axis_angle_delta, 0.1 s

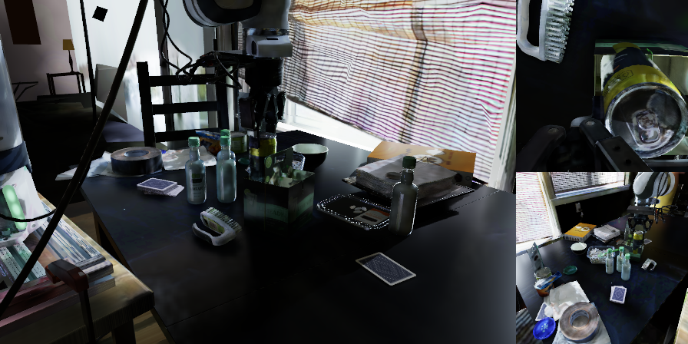R 446 -191 189, 0 2 -100, 97 23 0, 57. Camera -100 -738 391, 66 68 -33, 72 -70 0

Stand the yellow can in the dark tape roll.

position: -0.7 0.0 11.1; rotation: -0.86 0.02 -0.51 1.3; gripper: 1.7
